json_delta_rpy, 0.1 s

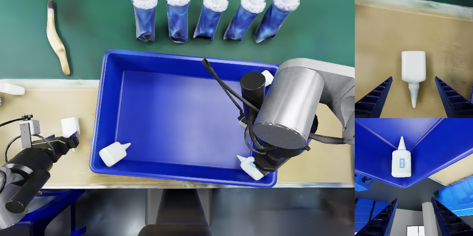R 212 -274 222, -42 -34 -84, 63 -78 0, 66. L 284 397 61, 49 8 -87, 16 -99 0, 84. Camera 300 -1 700, 6 -1 -100, 0 -100 1

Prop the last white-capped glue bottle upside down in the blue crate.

{"right": {"position": {"x": 0.0, "y": -1.7, "z": 0.8}}, "left": {"position": {"x": 3.5, "y": 0.4, "z": 1.8}, "rotation": {"roll": -0.1, "pitch": 0.4, "yaw": 0.1}, "grip": 0.82}}
